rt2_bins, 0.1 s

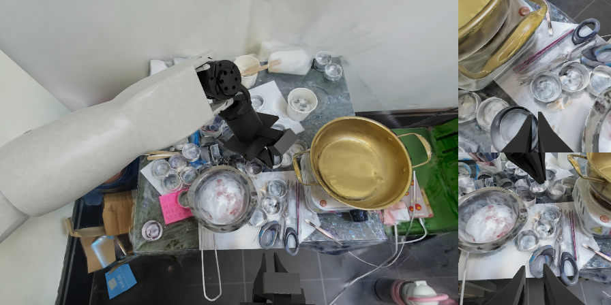R 365 -222 117, 84 1 -54, 1 -100 0, 16. L 556 -230 76, -42 -48 -77, -75 66 0, 5. Camera 366 -172 600, 37 5 -93, 3 -100 -4

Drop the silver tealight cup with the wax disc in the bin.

0 128 128 128 128 128 128 208 130 129 129 128 128 131 253
